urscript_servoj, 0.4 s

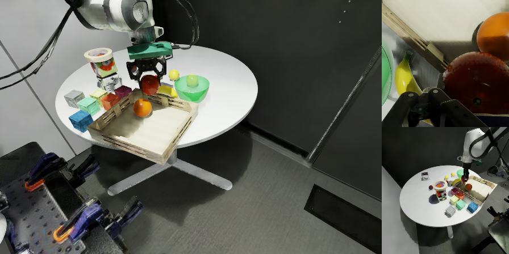R joints -7 33 21 -110 -18 140 -34, 602 133 106, -3 -1 -100, -85 53 2, 71. Camera 205 -412 490, 56 48 -68, 64 -77 -1
servoj([-0.1297, 0.5843, 0.3609, -1.9274, -0.3084, 2.4366, -0.5874])
rq_move(51)

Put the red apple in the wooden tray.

servoj([-0.2479, 0.5111, 0.3550, -2.0564, -0.3028, 2.5274, -0.6987])
rq_move(167)
